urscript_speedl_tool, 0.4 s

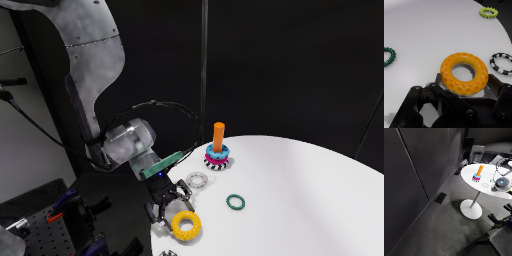R -34 504 355, 58 57 -58, -71 1 -70, 83. Camera 528, -1 48 88, 100 1 0

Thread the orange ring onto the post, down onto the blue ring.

speedl(in_tool([0.106, -0.136, -0.142, 0.00, 0.00, 0.00]), a=5)
rq_move(76)
